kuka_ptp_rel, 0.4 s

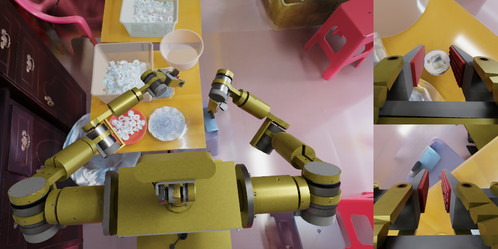R joints -54 94 -146 96 31 -117 16, 427 -182 113, 1 0 -100, -77 63 0, 16. L joints -132 -110 147 -43 -21 50 -9, 647 -22 44, 39 -39 -84, -71 -71 0, 32. Camera -41 -17 1286, 33 -2 -94, -6 -100 0

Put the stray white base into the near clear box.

R: GRIP(17.9)
L: PTP_REL {A1 -13.22, A2 3.54, A3 -3.27, A4 -3.05, A5 -11.17, A6 17.87, A7 11.74}
L: GRIP(27.5)
